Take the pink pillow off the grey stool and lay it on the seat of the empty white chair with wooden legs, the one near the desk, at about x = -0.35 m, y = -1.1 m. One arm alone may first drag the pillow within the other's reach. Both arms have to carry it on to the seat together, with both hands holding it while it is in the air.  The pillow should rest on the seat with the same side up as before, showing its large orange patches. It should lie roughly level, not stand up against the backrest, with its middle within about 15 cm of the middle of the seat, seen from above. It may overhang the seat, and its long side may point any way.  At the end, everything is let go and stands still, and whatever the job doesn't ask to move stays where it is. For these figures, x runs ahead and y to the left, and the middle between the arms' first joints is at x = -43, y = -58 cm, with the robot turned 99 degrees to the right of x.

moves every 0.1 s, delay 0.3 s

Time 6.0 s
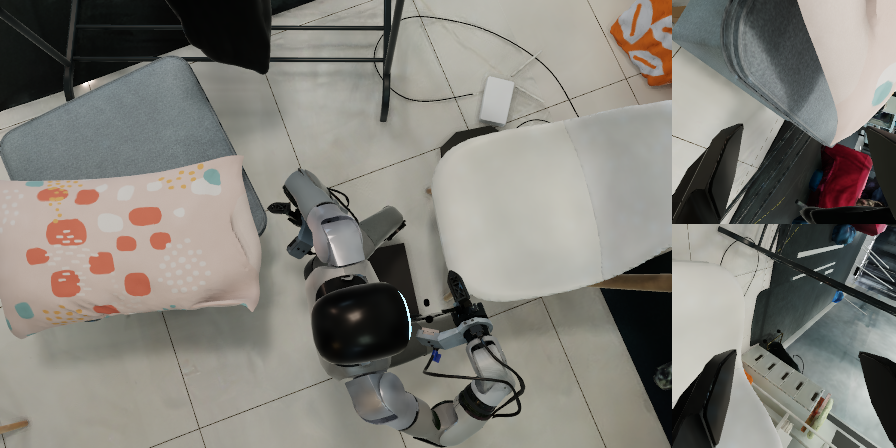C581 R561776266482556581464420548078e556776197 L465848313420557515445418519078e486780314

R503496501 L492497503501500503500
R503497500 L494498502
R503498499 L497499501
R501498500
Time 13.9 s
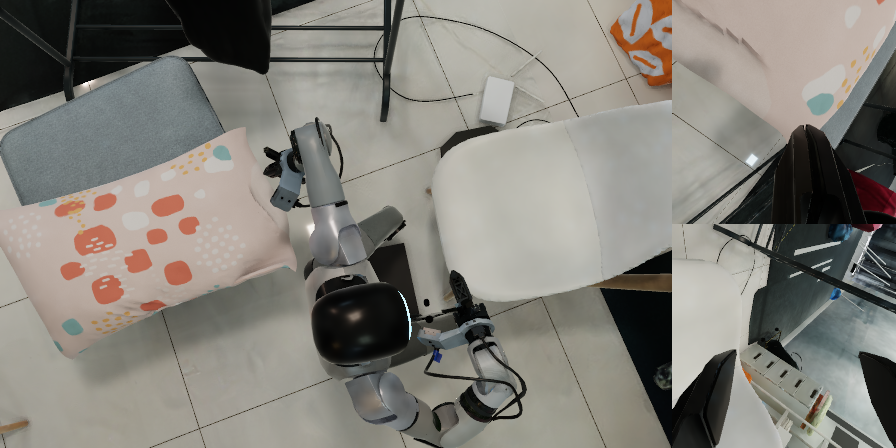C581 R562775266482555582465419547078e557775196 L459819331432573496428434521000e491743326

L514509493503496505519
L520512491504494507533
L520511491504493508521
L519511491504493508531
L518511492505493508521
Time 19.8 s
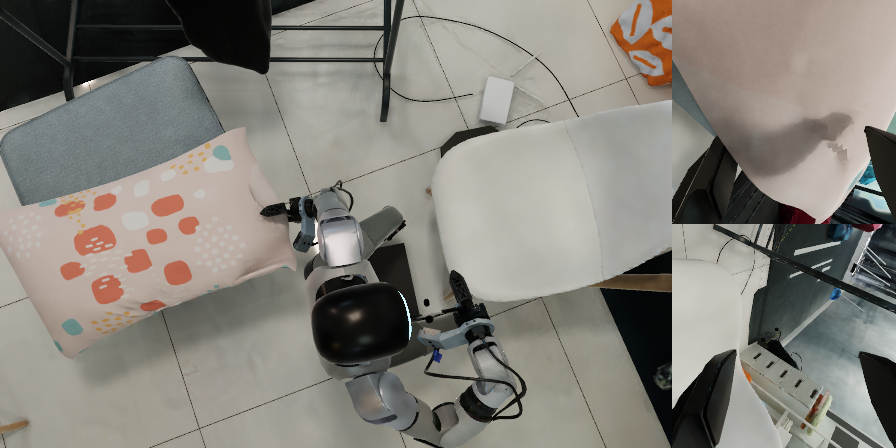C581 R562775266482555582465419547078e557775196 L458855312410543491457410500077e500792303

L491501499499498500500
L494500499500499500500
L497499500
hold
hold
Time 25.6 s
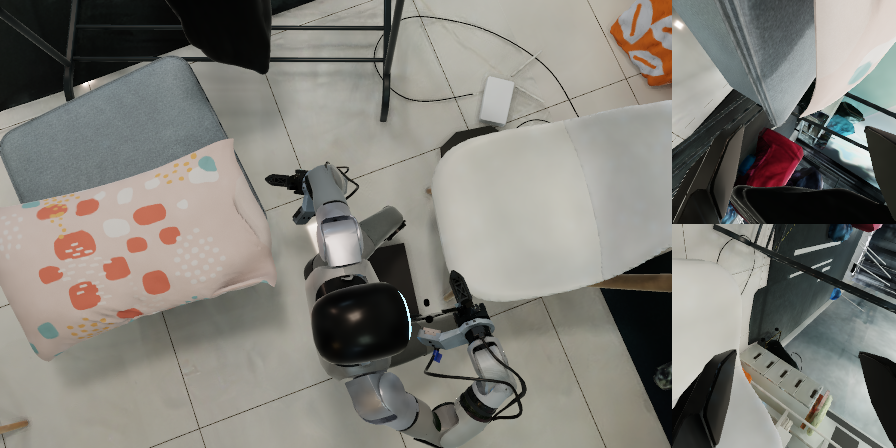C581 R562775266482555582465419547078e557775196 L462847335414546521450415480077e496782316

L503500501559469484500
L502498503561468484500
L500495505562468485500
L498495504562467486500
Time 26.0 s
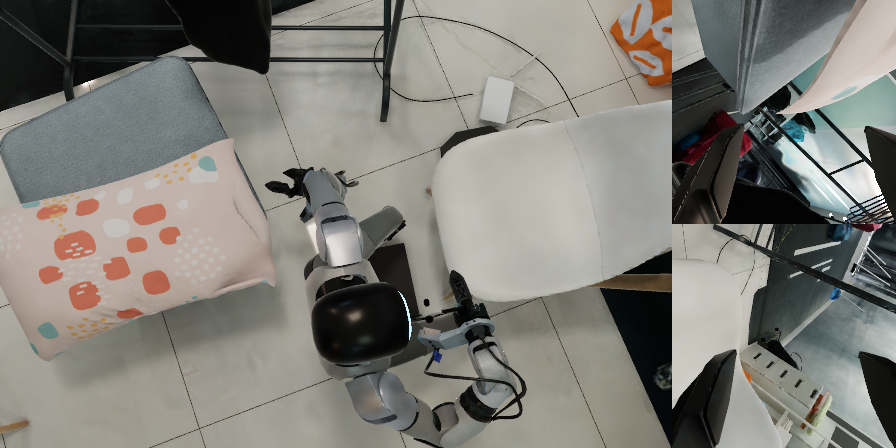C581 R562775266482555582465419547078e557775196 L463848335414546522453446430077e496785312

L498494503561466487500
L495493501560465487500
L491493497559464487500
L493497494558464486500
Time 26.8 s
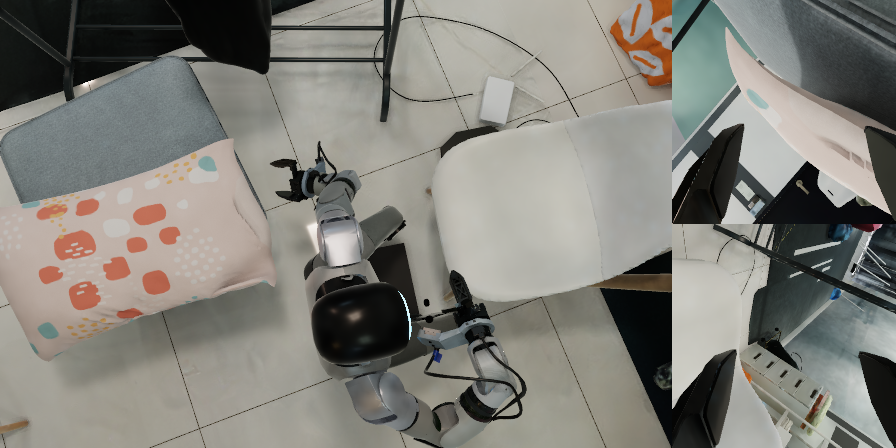C581 R562775266482555582465419547078e557775196 L461847334413545521523573436077e500791304

L499491512525488496500
L499492510509497500500
L501495508505499499500
L502496507504500499500
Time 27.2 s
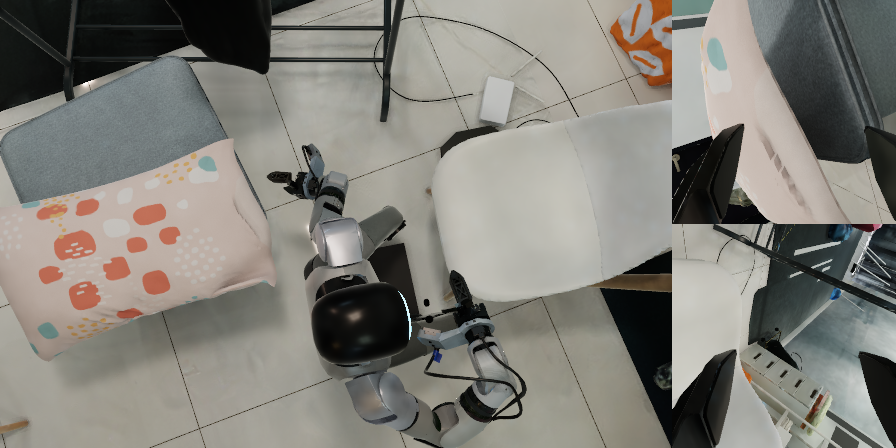C581 R562775266482555582465419547078e557775196 L462847334414547520545589488077e496794297

L502497506503500499500
L501497505
L500498502
L500498502
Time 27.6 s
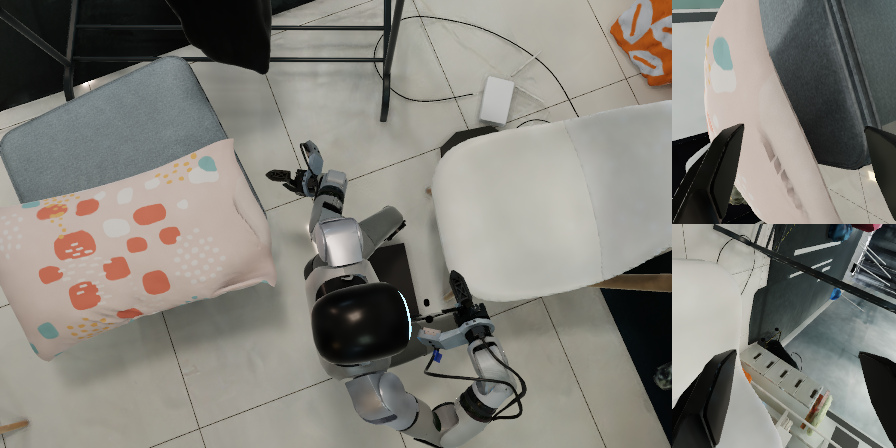C581 R562775266482555582465419547078e557775196 L462847335414547521546588491077e496794297

hold
hold
hold
Le501500501
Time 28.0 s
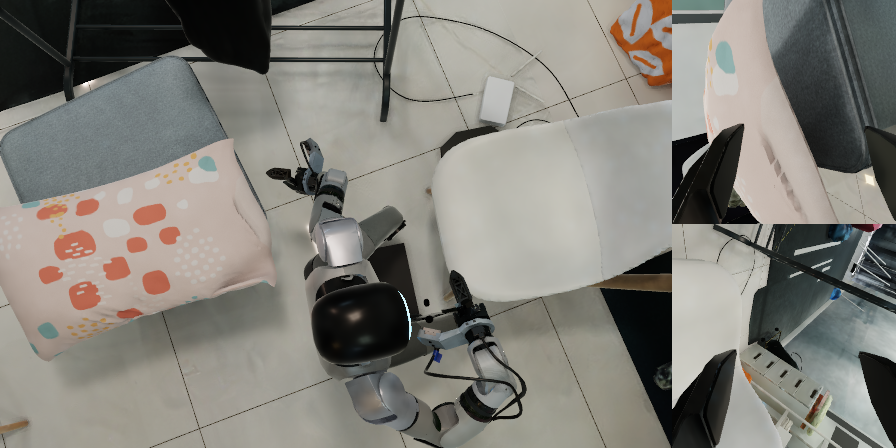C581 R562775266482555582465419547078e557775196 L462846336414547521546588492077e496794297

L497498502501499501500e501500501
L494496504503498502500e502500502
L492495505504497502500e504500503
L490493506506497503500e505500503
L487491506506497504500e505500503
L485491506506496505500e506499504
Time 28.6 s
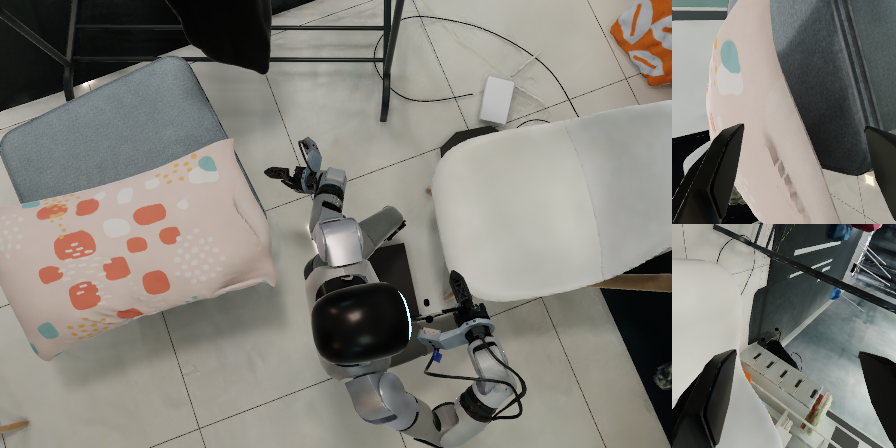C581 R562775266482555582465419547078e557775196 L460845337413545520545589495077e496794298

L484491504505496505500e507499505
L483491503505496505500e507499504
L484493499503497504500e507500503
L486495498502498503500e507499503
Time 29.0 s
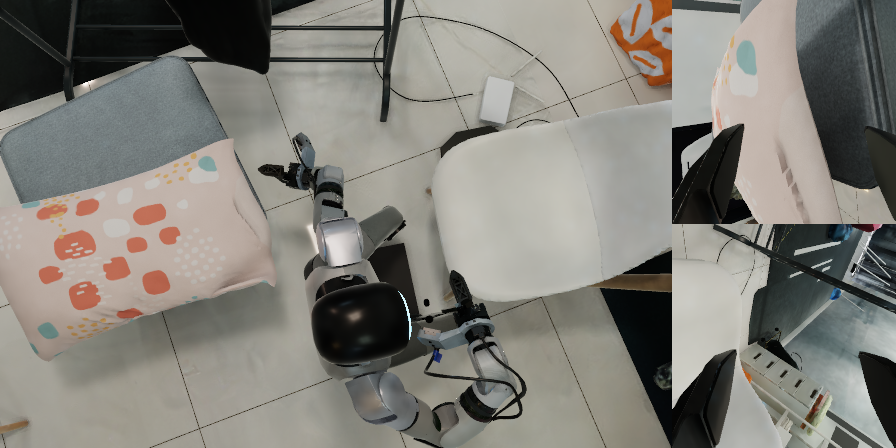C581 R562775266482555582465419547078e557775196 L456842339410539519541591504077e498794299

L488497497500499503500e508499503
L490501495498500502500e508499504
L494505494496501501500e508498505
L497507495496502500500e508498504
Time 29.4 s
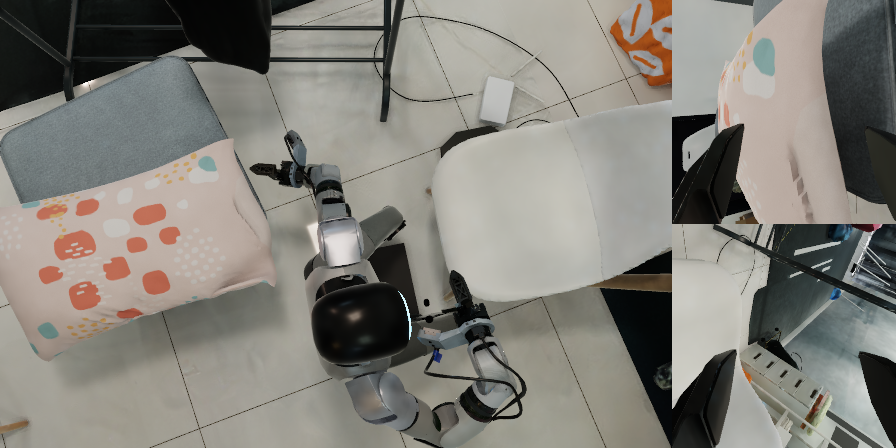C581 R562775266482555582465419547078e557775196 L451840338408536517537592508077e500794300

L501510495495503499500e508498504
L505512495494504497500e508499503
L508514496493505496500e508499502
L510514497494505495500e507499502
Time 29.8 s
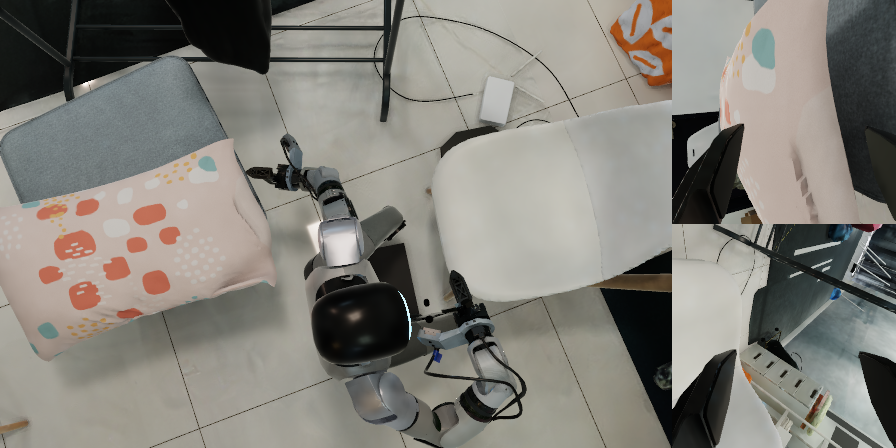C581 R562775266482555582465419547078e557775196 L449842336408536515537593505077e503793301

L512516497494505494500e506499502
L513515498495505495500e506499501
L512513500495505495500e505499501
L512510502497505496500e505499501
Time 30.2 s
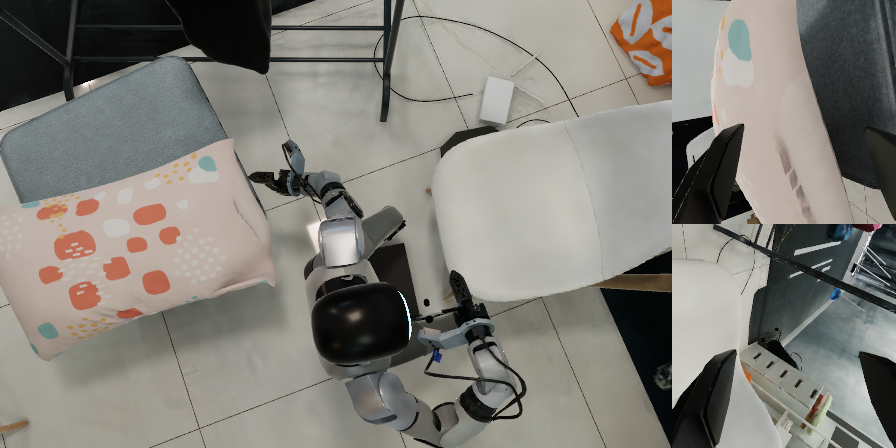C581 R562775266482555582465419547078e557775196 L452847333411542515542591497077e505793302

L509507502498504497500e505500500
L506504503499503498500e503500500
L505502503499503499500
L505501504
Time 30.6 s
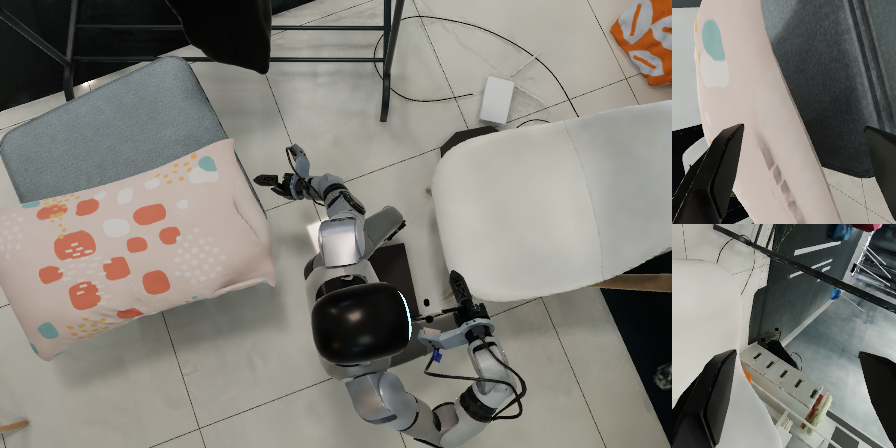C581 R562775266482555582465419547078e557775196 L454850332413547516546588492077e506793302

L504500504
L503500504
L503500504
L502500502
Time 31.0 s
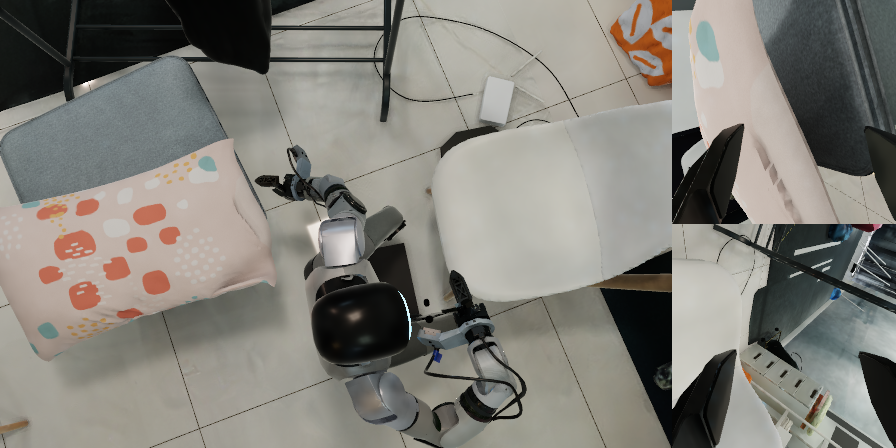C581 R562775266482555582465419547078e557775196 L455851332414547516547588491077e507793302

L502501501
hold
hold
hold
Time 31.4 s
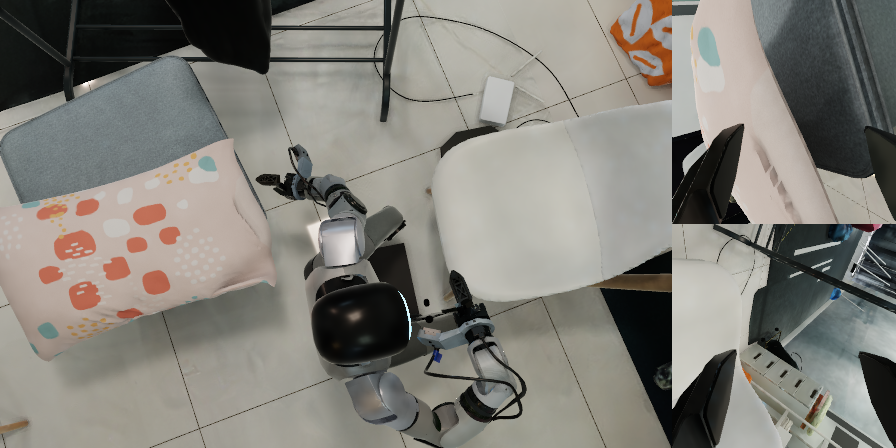C581 R562775266482555582465419547078e557775196 L455851333414548518546588490077e507793302

hold
L486501494500500498500
L474502488
L468501486500501498500
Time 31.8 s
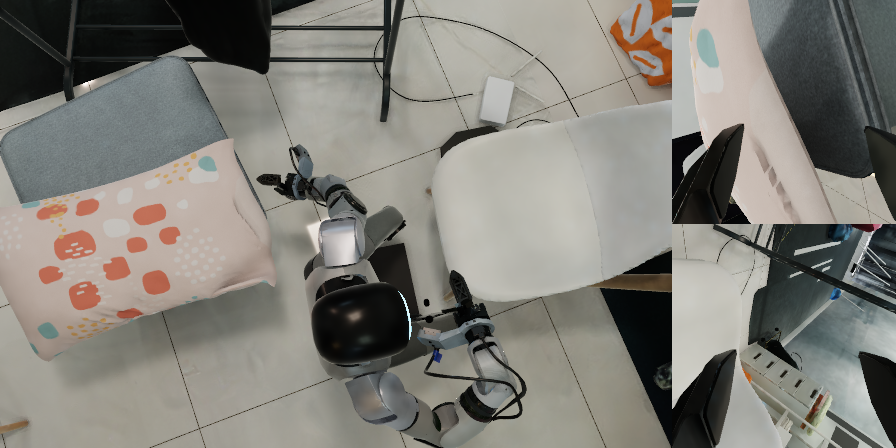C581 R562775266482555582465419547078e557775196 L456851333414548518546588489077e506793302

L478500492
L484501494
L484500495
L483502492
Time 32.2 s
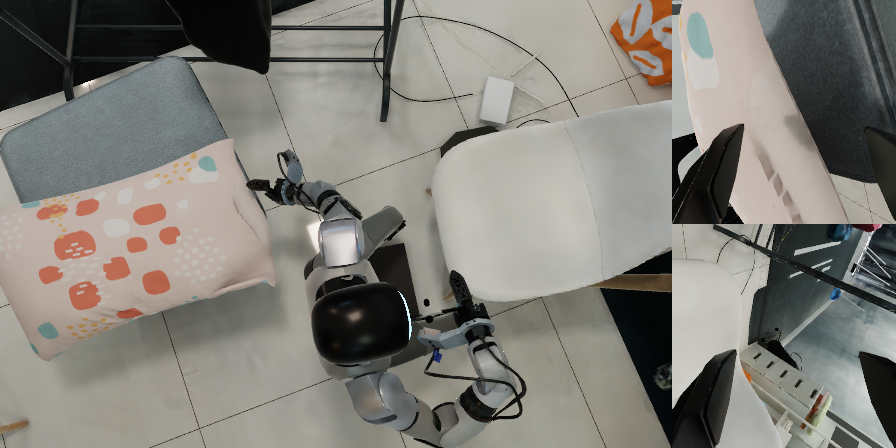C581 R562775266482555582465419547078e557775196 L448852329416550518549586489077e504794299

L486504492
L489504492
L492502494
L492501494
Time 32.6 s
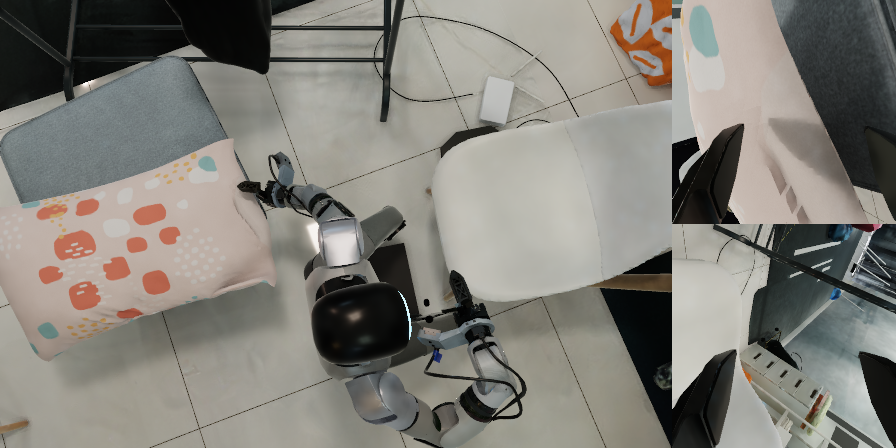C581 R562775266482555582465419547078e557775196 L443852328416550519548587488077e501795298

L491501494
L490501493
L490501494
L491501494
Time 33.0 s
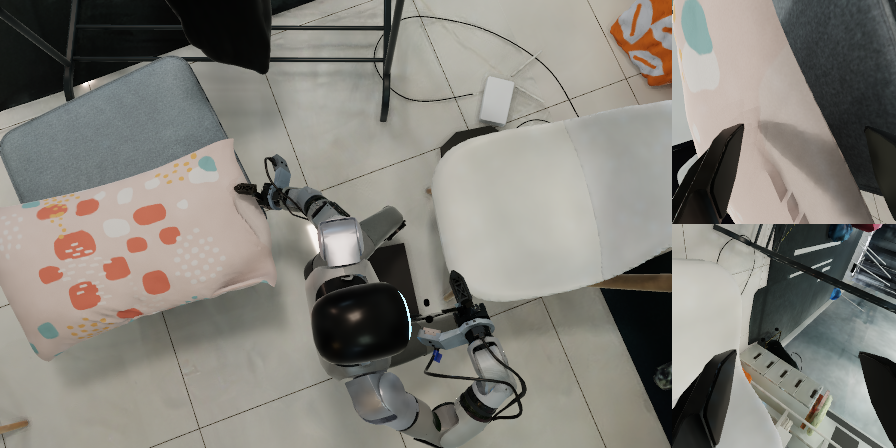C581 R562775266482555582465419547078e557775196 L441853327416550520549586487077e498794298

L493501495500499499495
L496500495500499499495
L496499496500499500490
L495498496500498501490
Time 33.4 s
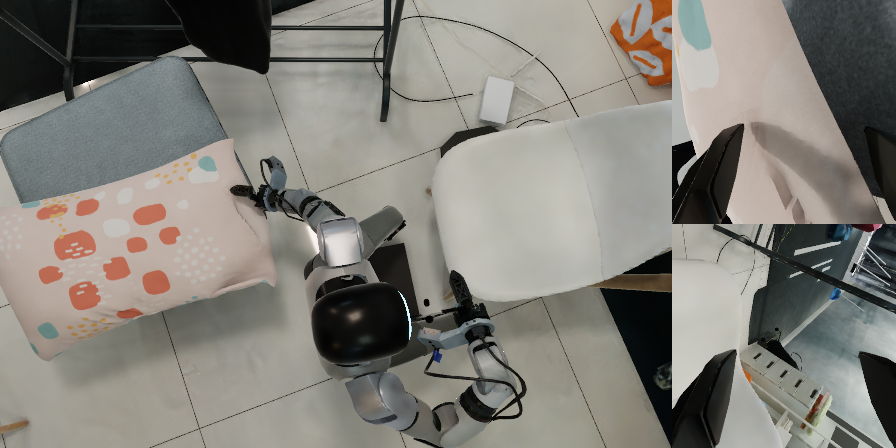C581 R562775266482555582465419547078e557775196 L439853326416551520549586487076e496794298

L495499496500498501490
L496500495500498500490
L497500495500498500490
L498501495499498499490
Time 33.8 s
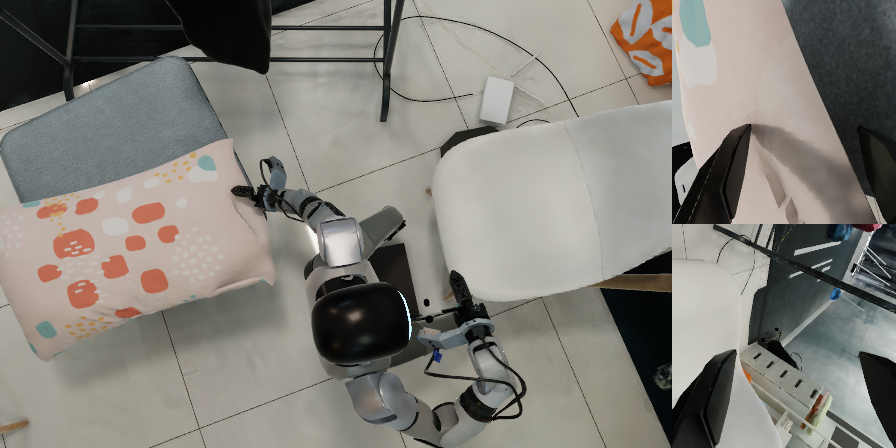C581 R562775266482555582465419547078e557775196 L438853326416550521549586488066e496794298

L499502496499499499490
L500502497499499499490
L500502498500499499490
L502503499500500499490
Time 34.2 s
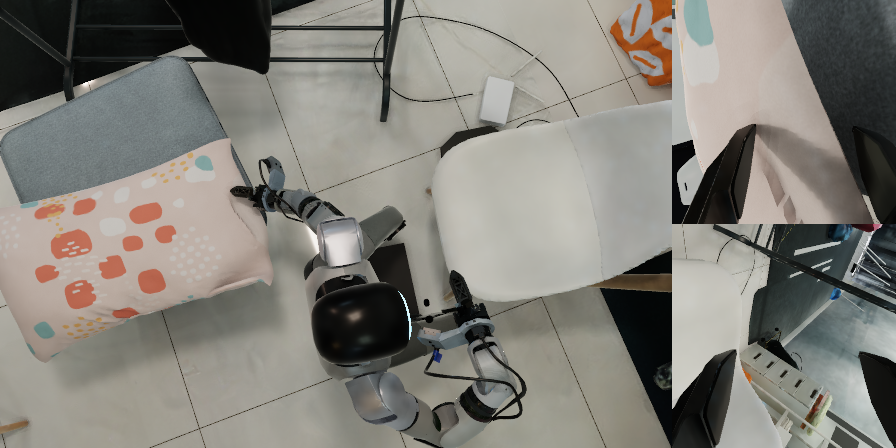C581 R562775266482555582465419547078e557775196 L437853326415549520548587489060e496794298

L502502499500500499490
L502502500500500499495
L501501500500500499495
L502501501500500499495
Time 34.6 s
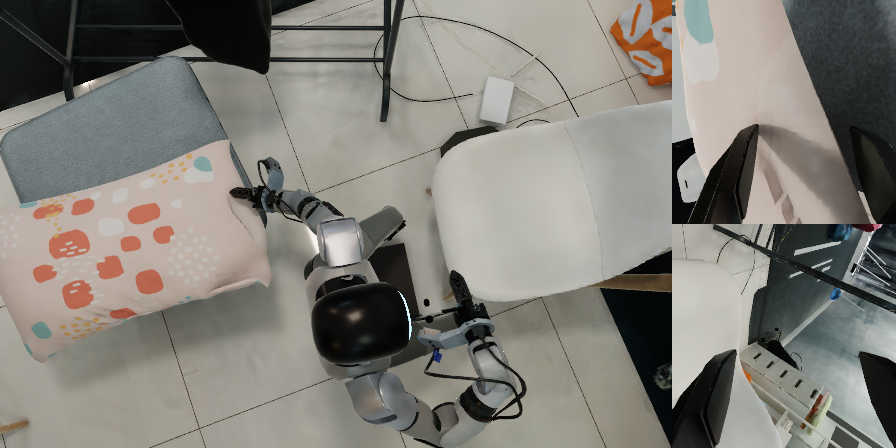C581 R562775266482555582465419547078e557775196 L437853325415549520548587489057e495794298

L501501501500500499505
hold
hold
L503500497500501502500
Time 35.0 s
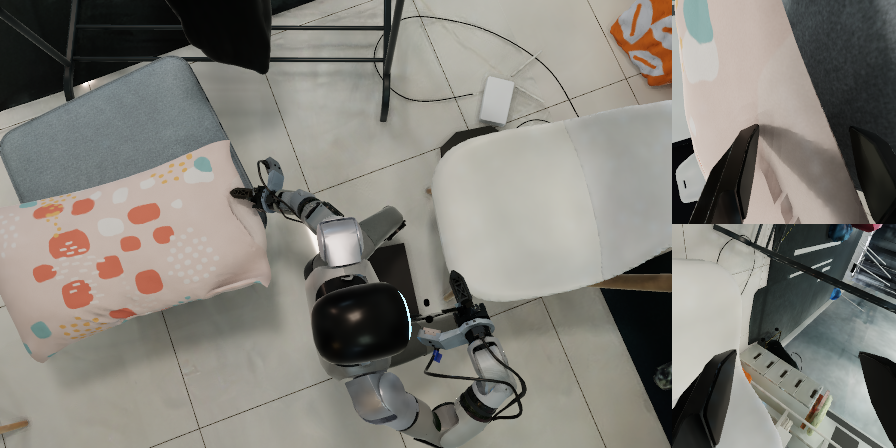C581 R562775266482555582465419547078e557775196 L437853325416550519549587489057e496794298

L506500493501501504500
L507499490502501506500
L507499491502501506500
L507499491502501506500
L508498490502501506500
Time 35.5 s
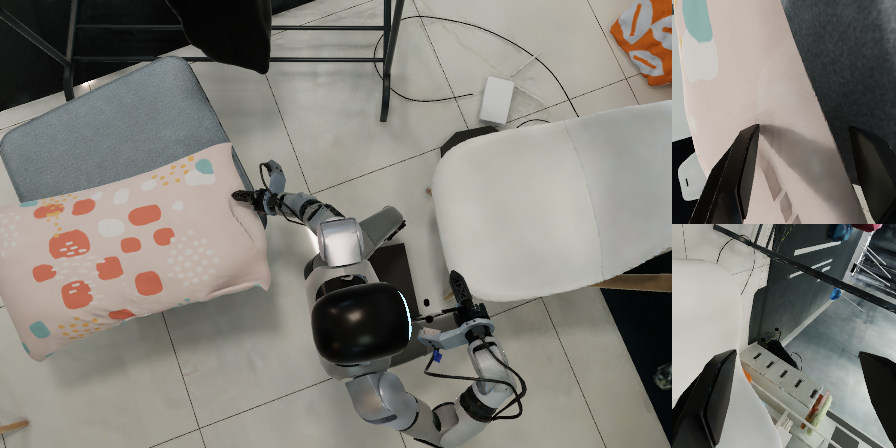C581 R562775266482555582465419547078e557775196 L439853323414548520546588488056e497795296

L508498490502501506505
L507497491503501507500
L506497491503501506505
L506496490502502506500
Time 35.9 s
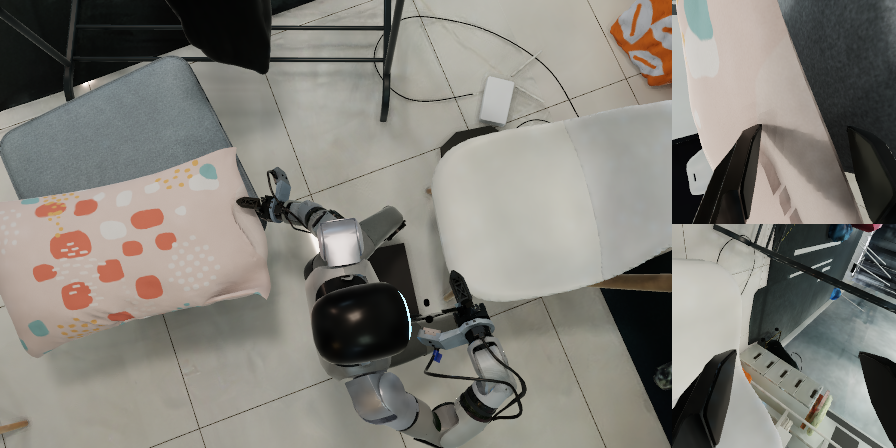C581 R562775266482555582465419547078e557775196 L442854318412544521542590489052e500796293

L503495494502501505505
L500500500500500500500
L500500500500500500505
hold
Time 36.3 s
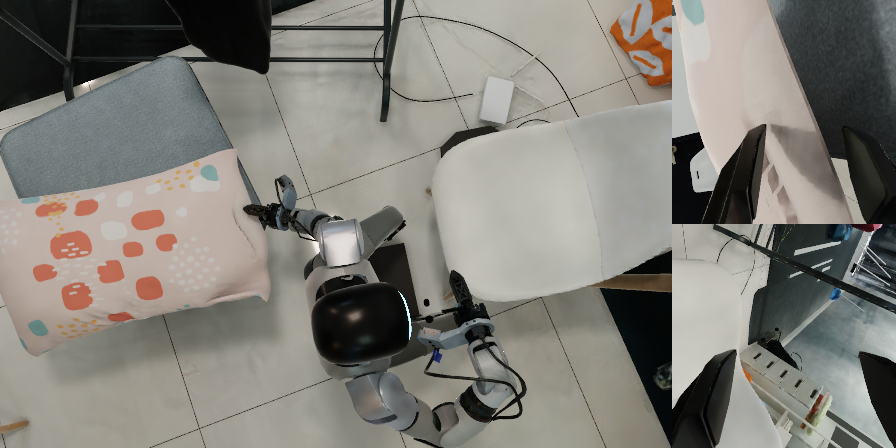C581 R562775266482555582465419547078e557775196 L445855314412541522539591489047e501797290

L500499498500501501505
hold
L500499500500501501505
hold
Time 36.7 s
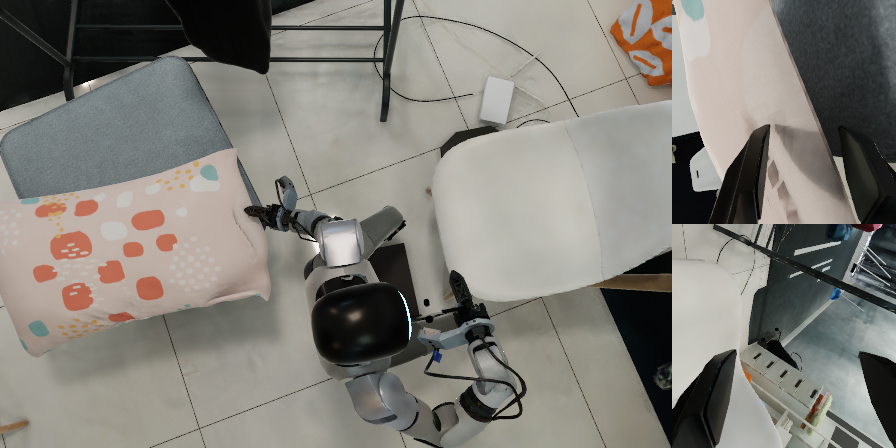C581 R562775266482555582465419547078e557775196 L444855315412541522540591489042e502797290

hold
hold
L501500499500500501505
L501500500500500501538
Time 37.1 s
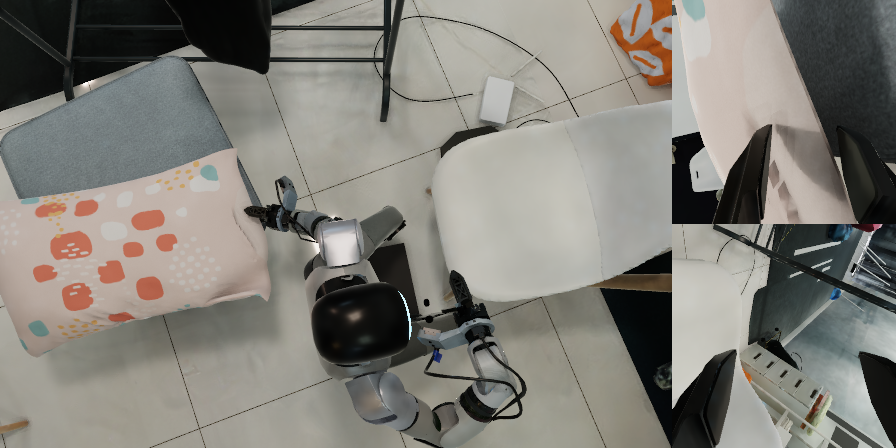C581 R562775266482555582465419547078e557775196 L444855315412541522540591490040e502797290

L500500500500500500538
L498497501501500501527
L497495503501500502507
L498497503
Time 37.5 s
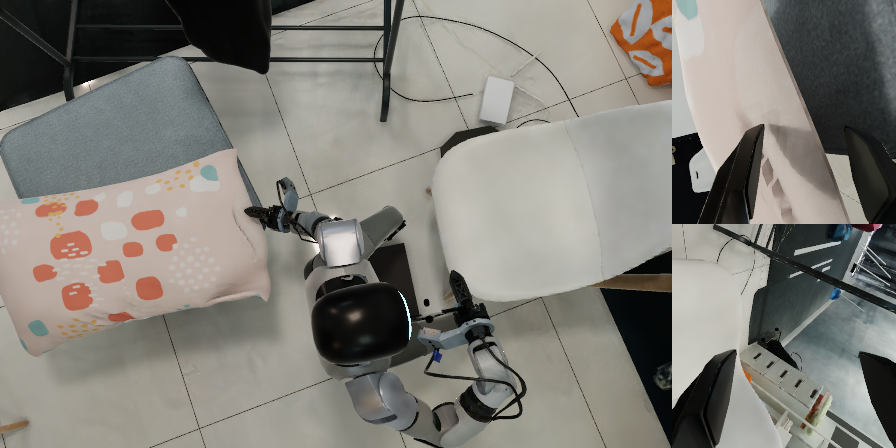C581 R562775266482555582465419547078e557775196 L446856314412543522541590488070e502797290

L499498502
hold
L495498505
L492496510500500499500
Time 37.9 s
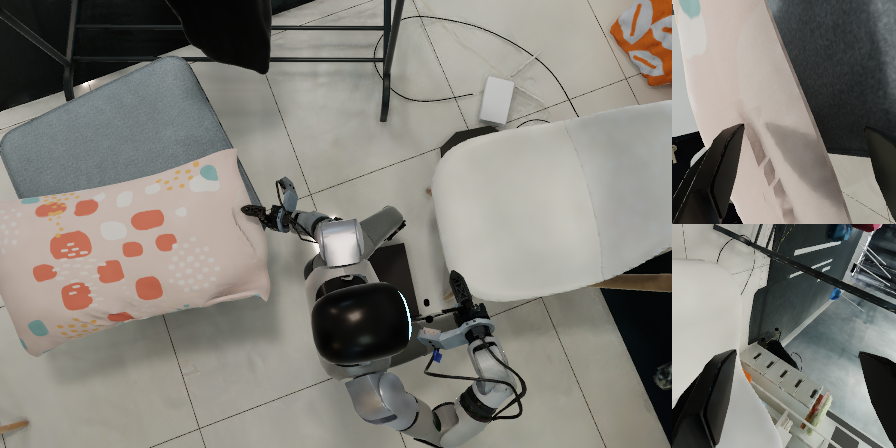C581 R562775266482555582465419547078e557775196 L445855314412541522540591489077e502797290

L489496513
L489496513500500498500
L486496513500499497500
L486499508498499495500
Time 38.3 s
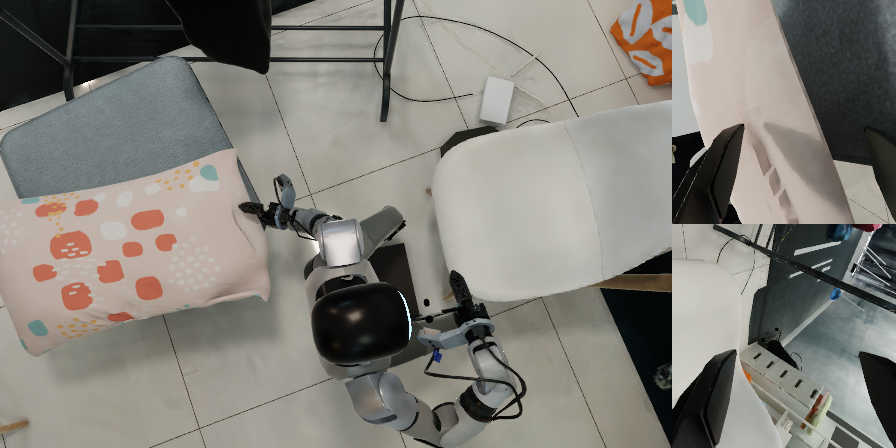C581 R562775266482555582465419547078e557775196 L443854316412542521541591489077e500796292

L485496505499498498500
L487492504499498501500
L490490502500497505500
L491487500501497507500
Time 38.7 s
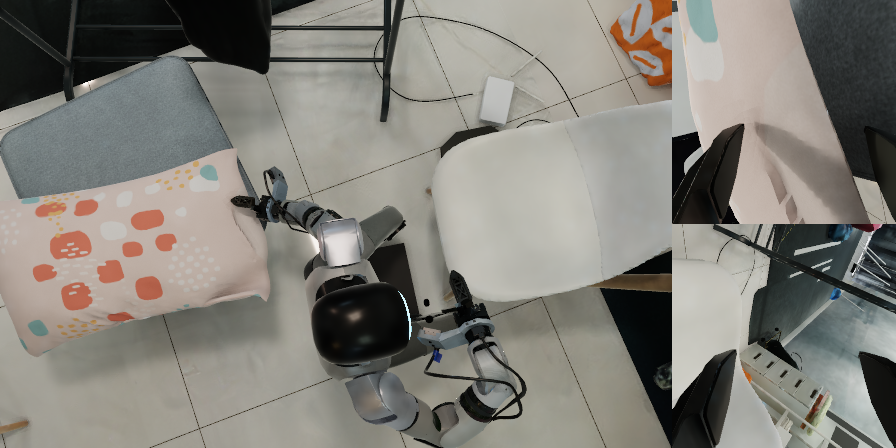C581 R562775266482555582465419547078e557775196 L437853320413545520544590490077e497795294

L491484499502497510500
L491482497502496510500
L490482497502496511500
L491482498502496510500
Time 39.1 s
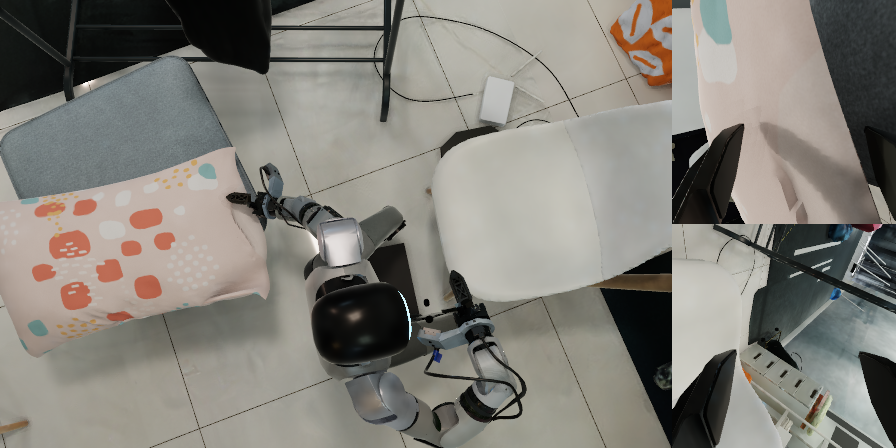C581 R562775266482555582465419547078e557775196 L436850321410540519539592492077e496795296

L493488498501497507500
L494492498501498504500
L495494499501498503500
L495495500
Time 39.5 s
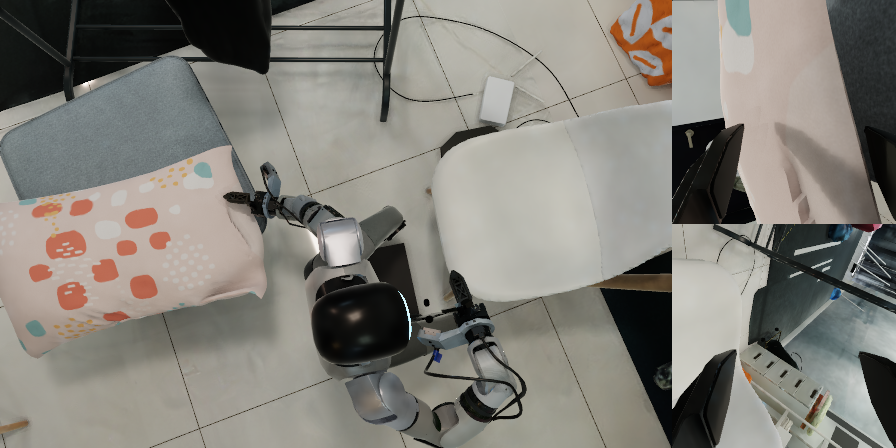C581 R562775266482555582465419547078e557775196 L434846320406531516531595494077e496795296

L495495499
L495496499
L496496499
L497497499
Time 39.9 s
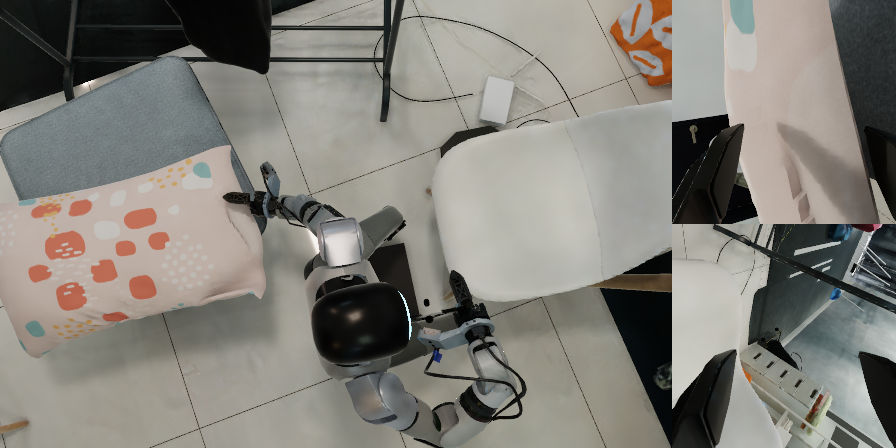C581 R562775266482555582465419547078e557775196 L434846320406530516530595495077e496795296

L498498500
hold
hold
hold
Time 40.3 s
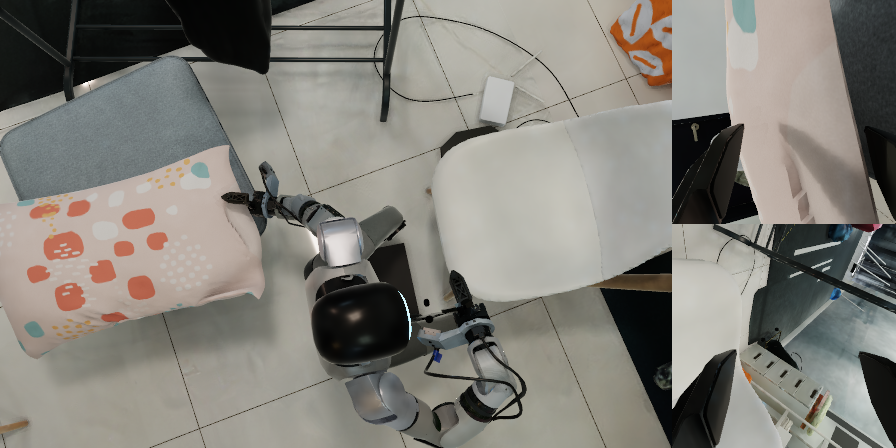C581 R562775266482555582465419547078e557775196 L433845320405529515528596496077e496795297

hold
L500500500500500500460
L500500500500500500460
L500500500500500500460
L501501500500500500460
